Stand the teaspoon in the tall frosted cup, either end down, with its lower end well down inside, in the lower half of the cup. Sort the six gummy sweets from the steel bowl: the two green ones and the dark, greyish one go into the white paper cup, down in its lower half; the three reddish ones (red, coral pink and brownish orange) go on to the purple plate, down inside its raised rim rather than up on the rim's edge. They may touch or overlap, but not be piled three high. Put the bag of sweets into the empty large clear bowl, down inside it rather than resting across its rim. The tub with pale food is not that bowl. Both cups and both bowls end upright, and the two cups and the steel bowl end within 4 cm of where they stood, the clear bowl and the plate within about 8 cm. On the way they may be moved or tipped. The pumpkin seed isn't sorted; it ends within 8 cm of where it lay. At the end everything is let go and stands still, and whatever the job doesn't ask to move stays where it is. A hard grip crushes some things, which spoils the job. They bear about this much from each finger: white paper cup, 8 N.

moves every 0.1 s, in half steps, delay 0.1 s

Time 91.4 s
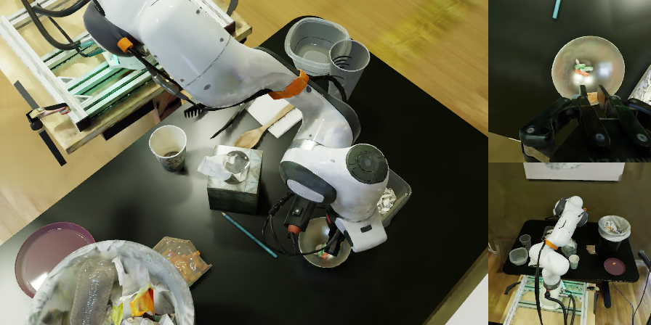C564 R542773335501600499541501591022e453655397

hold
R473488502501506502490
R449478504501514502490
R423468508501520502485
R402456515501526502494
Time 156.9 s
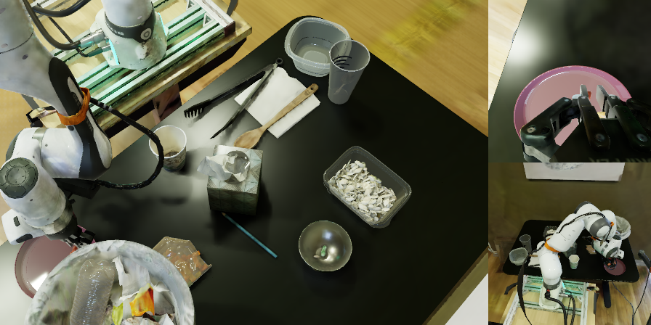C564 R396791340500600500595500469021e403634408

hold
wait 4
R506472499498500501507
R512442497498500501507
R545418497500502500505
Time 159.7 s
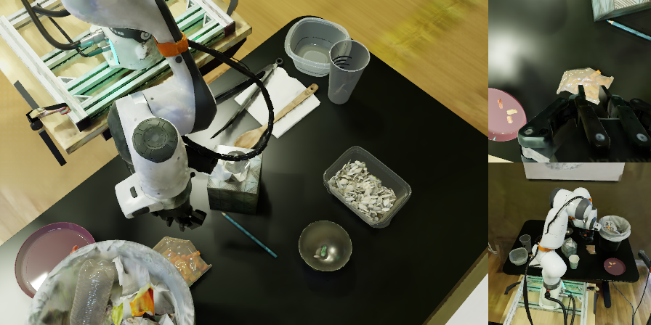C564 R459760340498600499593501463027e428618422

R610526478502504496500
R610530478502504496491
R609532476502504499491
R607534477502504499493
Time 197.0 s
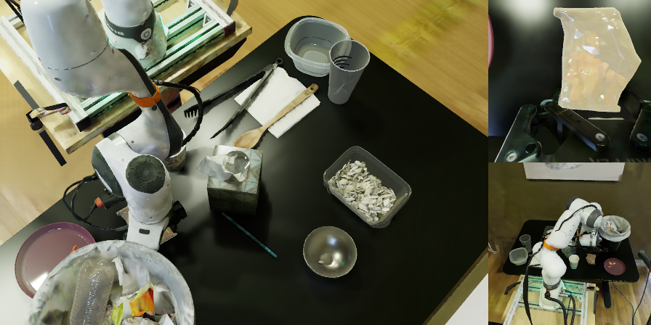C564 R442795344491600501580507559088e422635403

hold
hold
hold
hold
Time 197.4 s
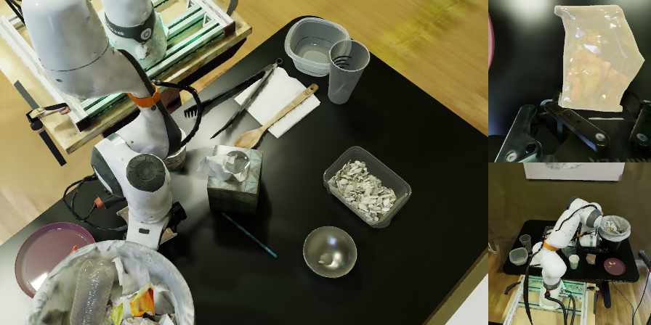C564 R441795344491600500581508559088e423636402

hold
R498500501500500500460
R498500501500500500460
R498500501500500500460
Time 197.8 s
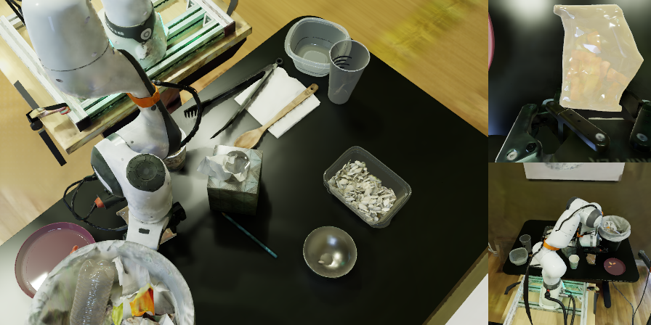C564 R441795344491600499581508559083e423636402

R498500504501500502460
R498500504501500502460
R498500504501500502460
R498500504
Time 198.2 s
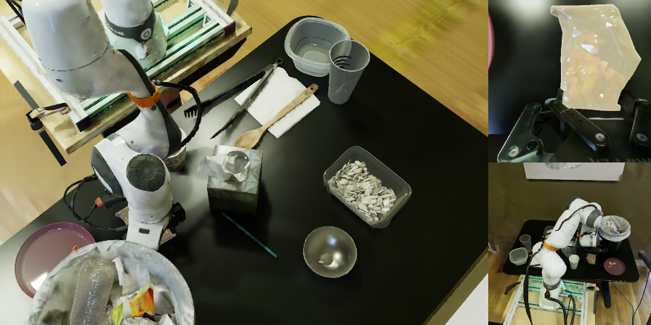C564 R442795343491600499581508559080e423635403

R498500504
R498500504
R498500504
R498476504
R498452504
R498426504
R498404504
R499414505
R499436510
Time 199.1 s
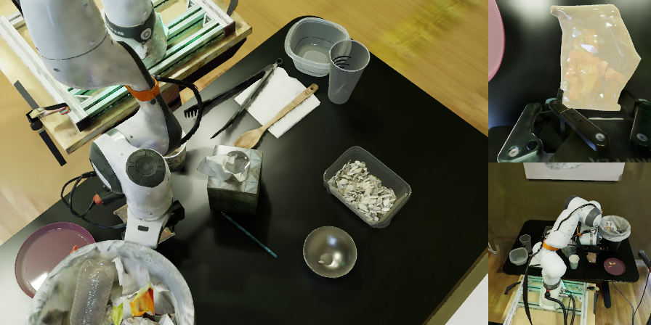C564 R441789342490599498581509558080e423632405

R499460514
R500478516505498497490
R503484512505498497490
R503484510505498497490
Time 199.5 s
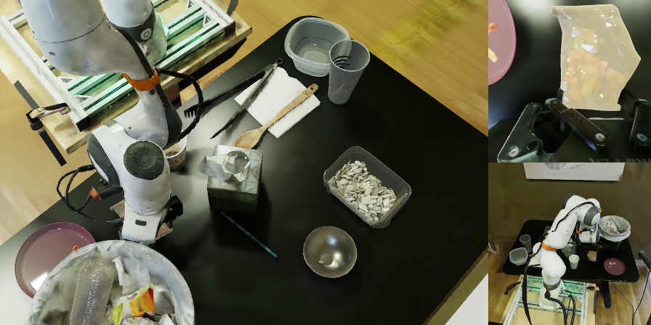C564 R441785343489599498581510558080e422628409

R500484504
R501486502
R501492502
R501496502
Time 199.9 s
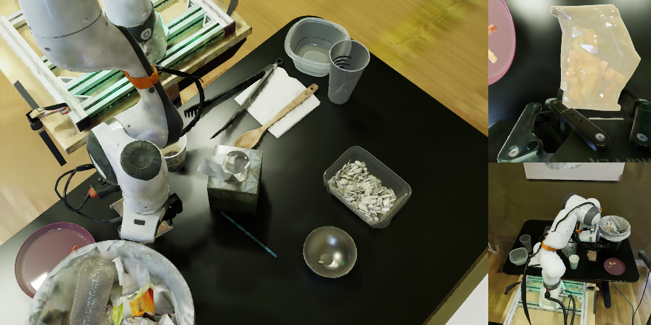C564 R441783344490600500580508559080e421627410

hold
hold
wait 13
R510474506
R520444514
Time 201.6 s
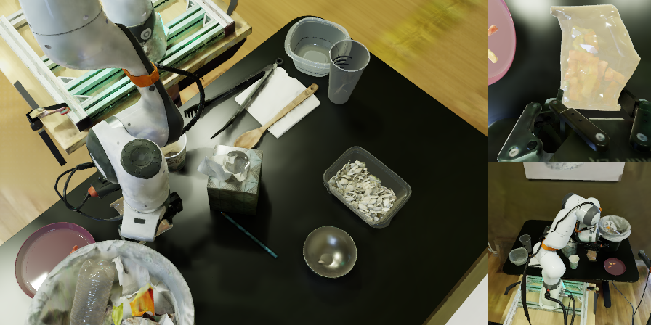C564 R441782344491600500580508559080e421626411

R537402527
R546368543497496499490
R556352560495492499490
R558352572492490498490
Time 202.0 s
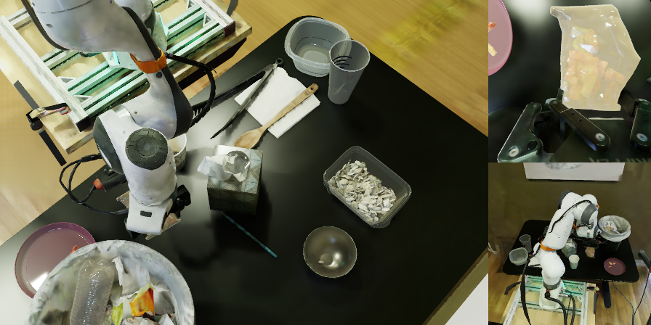C564 R450769346494600499581506559080e423620420

R559368581489488497490
R558386584489486497490
R552408581489486497490
R546424575490488499490
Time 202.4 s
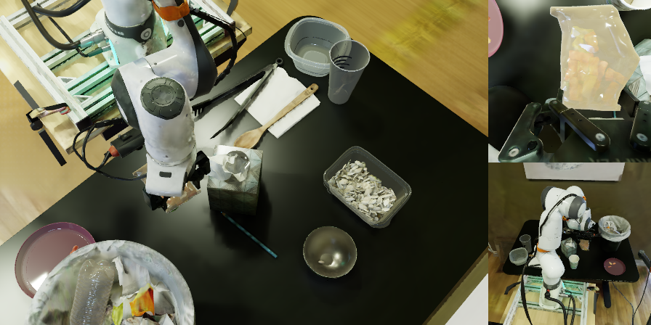C564 R462752355498600495577505563080e429610438

R545436569490488499490
R548442567489490497490
R553446567489490497490
R554448566487490498490
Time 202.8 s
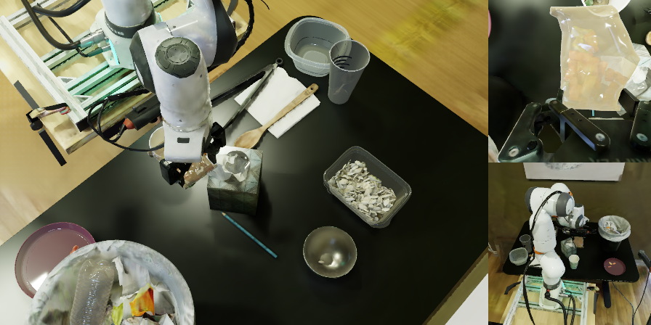C564 R470745363501600492575504566080e433606451

R557452566487488498490
R557456566486488496490
R557460566488490495490
R557464566488490495490
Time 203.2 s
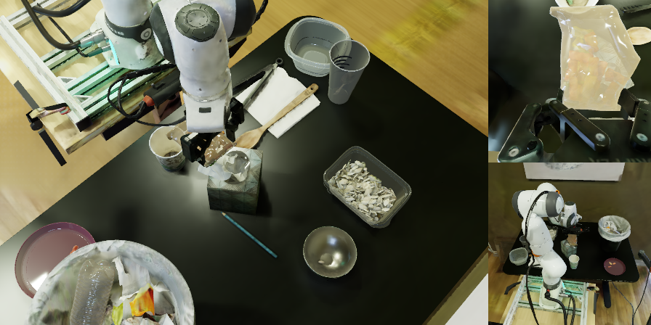C564 R481739374505599488571505570080e436605465

R559466565487490494490
R559470565487490494490
R559472565487490494490
R559474565486490492490
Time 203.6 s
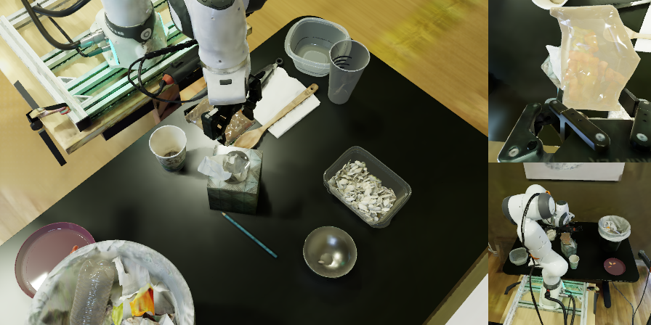C564 R490736383509599486568504573080e435605474

R561478564486490492490
R561480564486492492490
R561482564485494490490
R562484566485494490490
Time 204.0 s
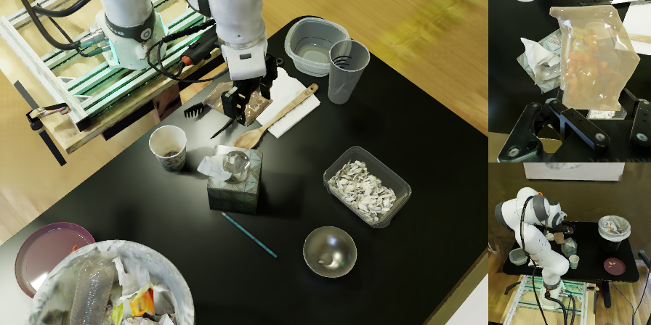C564 R500734394513598484563504578080e433606482

R560486567487494489490
R560486567487494489490
R560488567486494487490
R560490567486496487490
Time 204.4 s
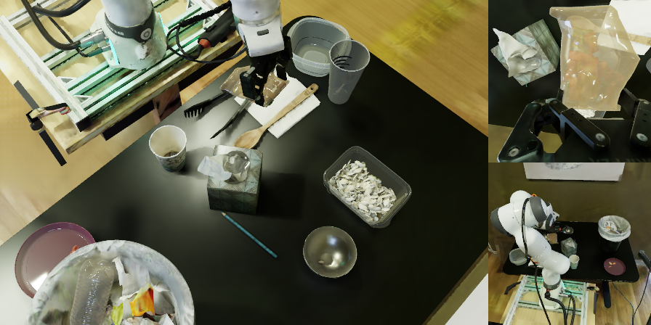C564 R509733405517597482559505580080e431607487

R559492570486496487490
R559494570488494488490
R557494571488494488490
R557496571490494487490
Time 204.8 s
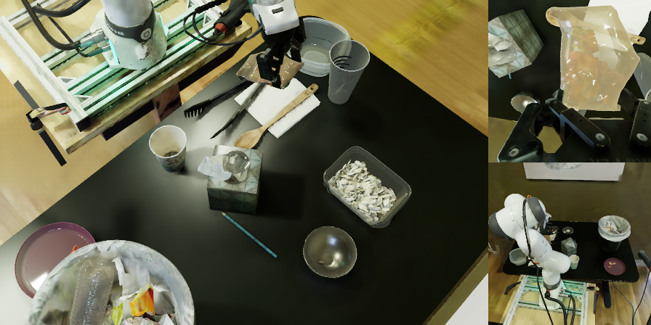C564 R519733418523595479555505583080e429608490

R557498571489494485490
R558500572489494485490
R558506575491494484490
R560508579494494485490
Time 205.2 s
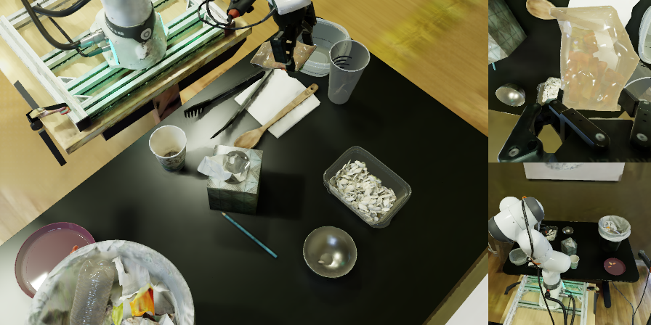C564 R526733427527593476552506585080e428608492

R561512580494494485490e525504507
R561514580494492485490e529504506
R564516578495492484490
R566516577496494486490
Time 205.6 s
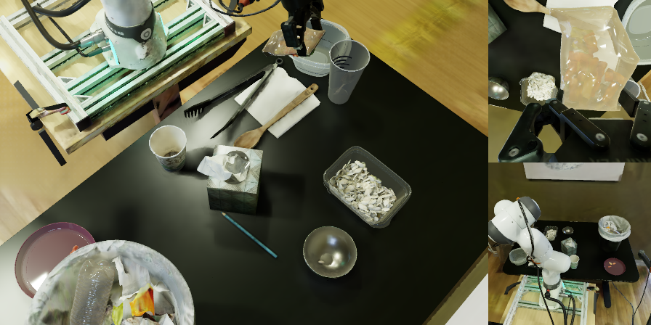C564 R533736440533591474548507587080e430609494

R568516576498494485490
R570518577498494485490
R571520579498492485490
R570524580499492487490
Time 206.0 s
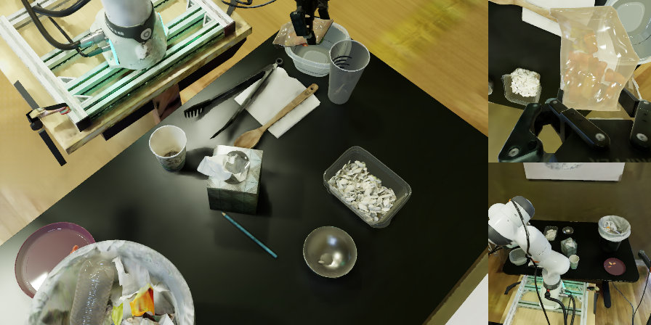C564 R540740451538589473545508589080e436611497

R569528578499492487490
R569532578501494486490
R565538571499494487490
R563546565499496487490
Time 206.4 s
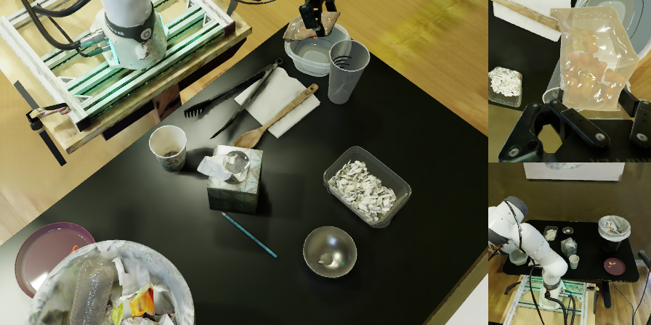C564 R546746463542587475542506591080e444614500

R554552549498496489490
R549558536497498490490
R540540521497498490490
R538538513497498490490
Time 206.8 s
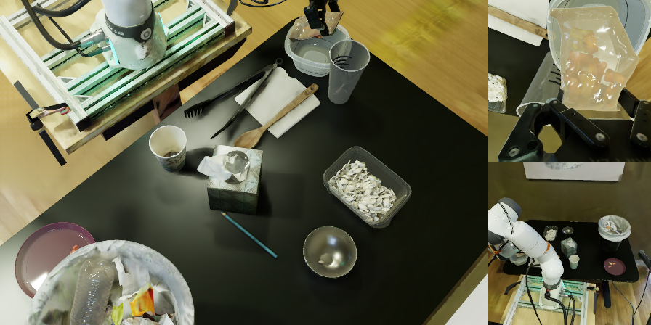C564 R550755470543587476541505591080e453618503

R534536510497498490490
R532536511499498491490
R531524510499498491490
R531518510499498491490
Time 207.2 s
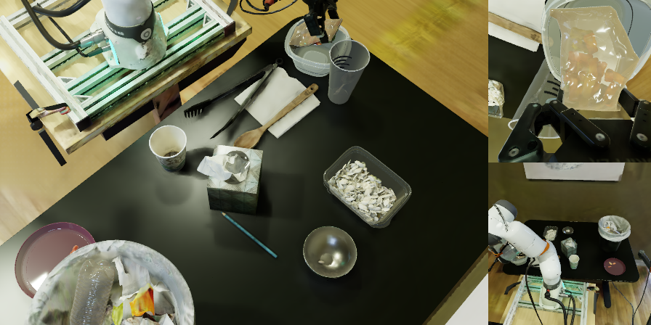C564 R551762470543587474541507591080e459623505

R532514511501498490490
R531512514501498490490
R530512512501498490490
R530512512501498490490
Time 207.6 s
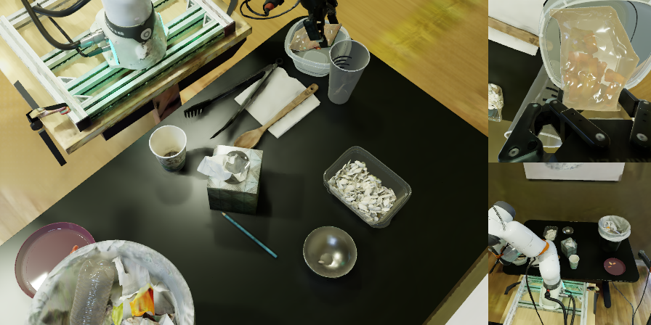C564 R551766470543586474541507591080e463625506

R530512512501496490490
R530512512501496490490
R530506512502496492490
R529500513502498492490
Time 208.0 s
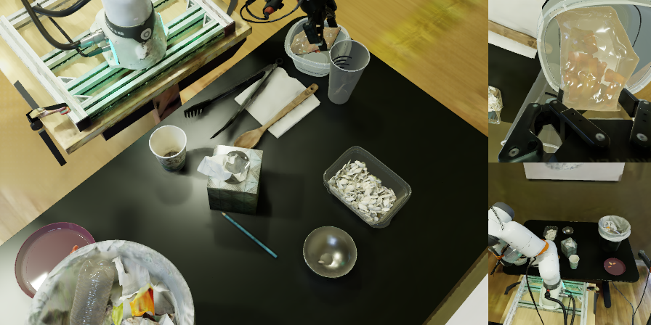C564 R551769470543586473541508591080e465627506

R530494515502498492490
R529490518504498491490
R528490516504496491490
R526490517504496491490
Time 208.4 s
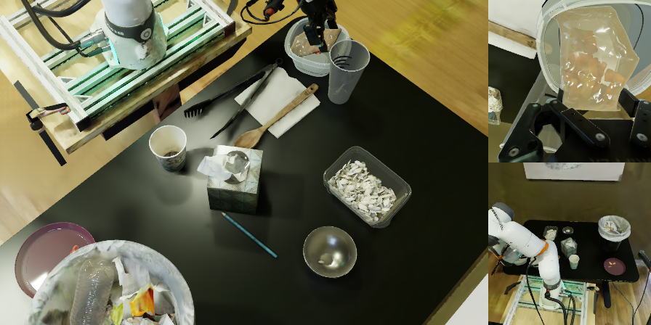C564 R551769470543586473541507591080e466628506

R523492512502498492490
R516494507
R509498504
hold
